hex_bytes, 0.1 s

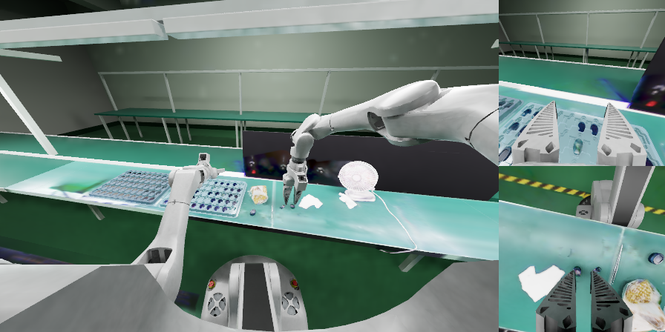R 211 528 550, 0 100 1, -100 0 -1, 36. L -219 459 747, -1 46 89, 100 -1 2, 119. Base. Camera 570, 0 50 87, 100 0 0

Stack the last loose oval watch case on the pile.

7F27DD8047FF7FF7F8AE6800800800800800800024800800800
